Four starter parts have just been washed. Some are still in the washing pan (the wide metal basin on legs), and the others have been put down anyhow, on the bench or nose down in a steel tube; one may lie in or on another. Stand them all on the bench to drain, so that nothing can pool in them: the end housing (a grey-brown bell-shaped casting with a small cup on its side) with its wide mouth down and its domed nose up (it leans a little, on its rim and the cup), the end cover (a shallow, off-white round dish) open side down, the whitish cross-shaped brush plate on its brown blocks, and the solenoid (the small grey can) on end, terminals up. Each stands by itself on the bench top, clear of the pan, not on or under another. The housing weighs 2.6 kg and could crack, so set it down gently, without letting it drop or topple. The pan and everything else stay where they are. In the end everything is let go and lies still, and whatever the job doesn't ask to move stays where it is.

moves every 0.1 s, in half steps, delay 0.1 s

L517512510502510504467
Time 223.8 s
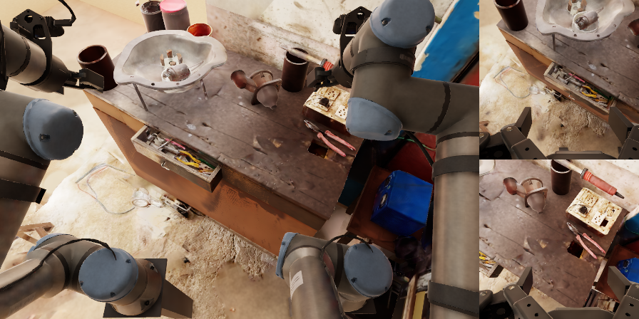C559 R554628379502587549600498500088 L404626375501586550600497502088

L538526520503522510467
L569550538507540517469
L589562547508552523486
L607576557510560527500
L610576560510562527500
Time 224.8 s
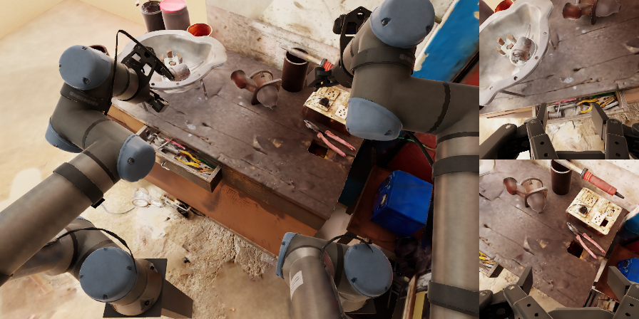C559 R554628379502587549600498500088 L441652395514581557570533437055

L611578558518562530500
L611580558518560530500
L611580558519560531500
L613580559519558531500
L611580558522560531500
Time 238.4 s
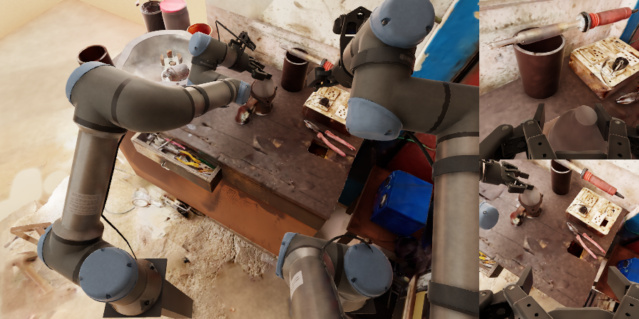C559 R554628379502587549600498500088 L524694469578558524536490407060

L500452500500500500522
L483430500490488497521
L464426501481474496507
L420446504457442488500
L394464507440422484500
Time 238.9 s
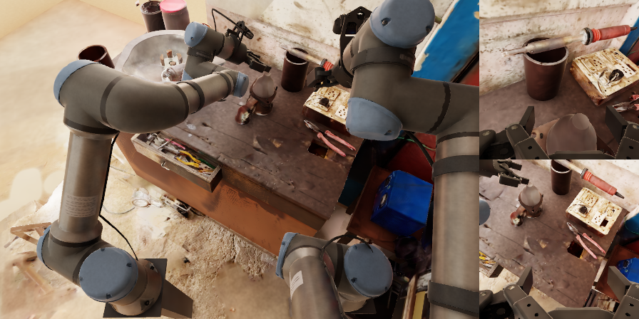C559 R554628379502587549600498500088 L520684469576559527545482413082

L374476508428406477500
L375474506429404476500
L373478505430402474500
L375478506431402472500
L377482507433402474500
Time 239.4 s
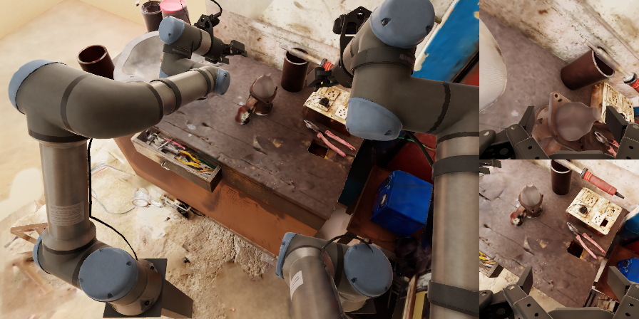C559 R554628379502587549600498500088 L490678471559568544578437493082

L379484507434400475500
L380494505436398476500
L380498505438396477500
L382508503442396481500
L382512503445394485500
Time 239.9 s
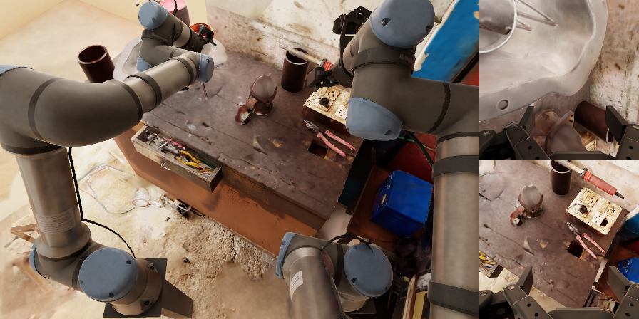C559 R554628379502587549600498500088 L463678473535582544536444575082

L383526502448392487500
L383530502450390491500
L388542501456396496500
L394542503461400499500
L420534501474424501500
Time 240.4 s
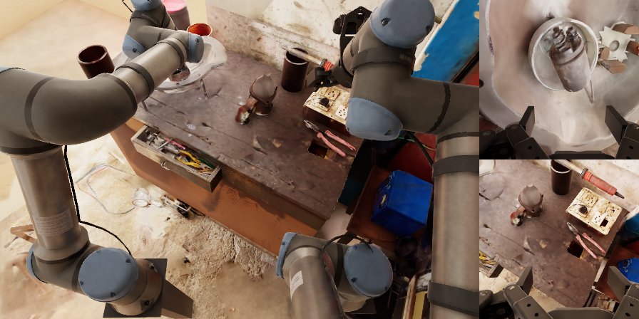C559 R554628379502587549600498500088 L438685473509595529460477588082

L442524502482444502500
L471512499492474501500
L487504501496488499500
hold
hold
